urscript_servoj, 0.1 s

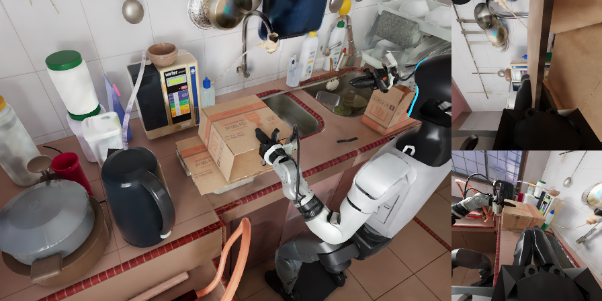R joints -7 -70 -22 -21 64 20 51, 267 -132 294, 49 87 -8, 84 -45 29, 0. L joints -6 15 23 -27 61 -22 -37, 344 182 193, 98 -20 -2, -2 0 -100, 2. Camera -125 648 747, 58 -43 -69, -59 -81 0
servoj([-0.1211, -1.2237, -0.3863, -0.3733, 1.1103, 0.3482, 0.8962]) # right
rq_move(255) # right
servoj([-0.1070, 0.2597, 0.3932, -0.4752, 1.0695, -0.3881, -0.6538]) # left
rq_move(248) # left

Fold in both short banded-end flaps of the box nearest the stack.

servoj([-0.1581, 0.3122, 0.4269, -0.5316, 0.9641, -0.3635, -0.7530]) # left
rq_move(255) # left
